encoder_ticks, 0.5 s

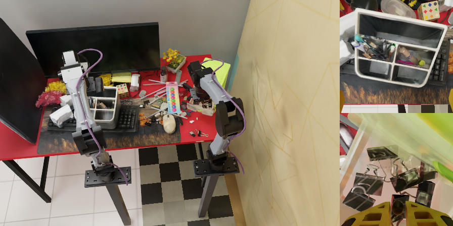R joints 13 83 69 -65 13 8, 288 -221 150, 24 -17 -95, 5 -98 19, 9. L joints 13 78 98 -84 7 10, 276 293 304, 46 -1 -89, 1 -100 2, 93. Camera -558 24 1265, 57 -6 -82, -10 -99 0
2194,2992,2837,1312,2191,2134,9,2198,2931,3162,1097,2127,2166,93

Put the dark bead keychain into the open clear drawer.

2190,2972,2792,1383,2193,2129,0,2198,2931,3162,1097,2127,2166,93
